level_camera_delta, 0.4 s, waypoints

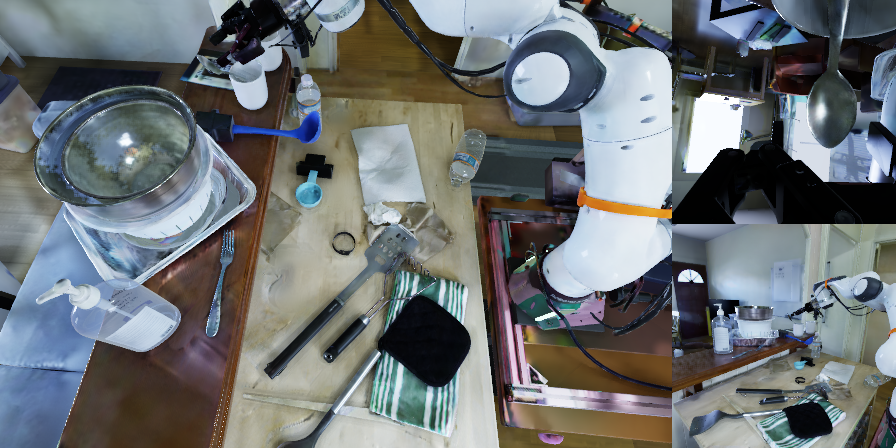R -257 535 690, -85 44 -28, 35 8 -93, 65. Camera 862, 0 89 45, 100 0 0

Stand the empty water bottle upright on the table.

R565492505496510496499
